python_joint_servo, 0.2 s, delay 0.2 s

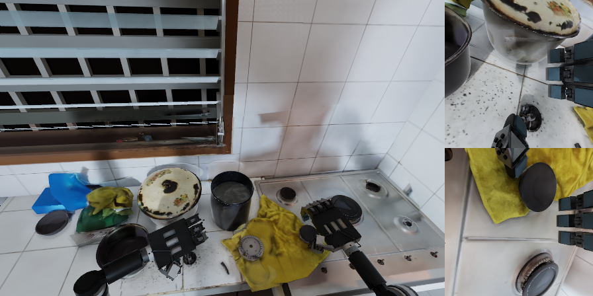R joints 92 -40 -127 -73 74 -37 -42, 495 -365 42, 10 -14 -98, -92 36 -15, 89, tips -111 -50 140, -142 -152 137, -116 -171 137, -91 -190 129. L joints -65 -94 -111 100 -90 -56 -42, 418 138 68, 34 30 -89, 91 -37 22, 67, tips -110 58 136, -127 135 137, -100 152 137, -75 171 129. Torso joints 137. Base. Camera 39 2 823, 79 0 -61, 1 -100 1
right.servo_j([1.614, -0.705, -2.208, -1.279, 1.296, -0.648, -0.729])
right.gripper.move(0.089)
right.move_thumb(-0.111, -0.050, 0.140)
right.move_index(-0.142, -0.152, 0.137)
right.move_middle(-0.116, -0.171, 0.137)
right.move_ring(-0.091, -0.190, 0.129)
left.servo_j([-1.127, -1.646, -1.936, 1.747, -1.573, -0.981, -0.737])
left.gripper.move(0.067)
left.move_thumb(-0.110, 0.058, 0.136)
left.move_index(-0.127, 0.135, 0.137)
left.move_middle(-0.100, 0.152, 0.137)
left.move_ring(-0.075, 0.171, 0.129)
torso.move(0.137)
base.move(0.000, 0.000, 0.000)

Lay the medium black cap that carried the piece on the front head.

right.servo_j([1.612, -0.705, -2.203, -1.294, 1.303, -0.636, -0.750])
right.gripper.move(0.086)
right.move_index(-0.139, -0.149, 0.137)
right.move_middle(-0.114, -0.169, 0.138)
right.move_ring(-0.089, -0.188, 0.130)
left.gripper.move(0.066)
left.move_thumb(-0.110, 0.059, 0.136)
left.move_index(-0.126, 0.135, 0.137)
left.move_ring(-0.075, 0.170, 0.129)
